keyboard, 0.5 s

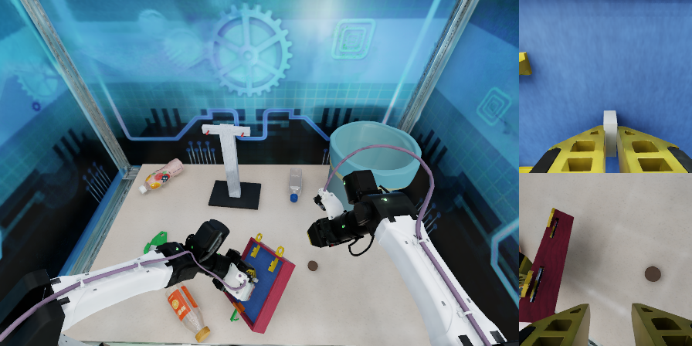R 144 586 330, -44 86 26, 86 32 40, 28. L -33 687 266, 73 68 0, -46 49 -74, 8. Camera 807, -1 72 69, 100 1 0

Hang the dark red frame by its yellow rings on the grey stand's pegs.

R> a15 r20 s8 i7 q12 j14 L> d7 r29 s16 i4 e9 l18 x8
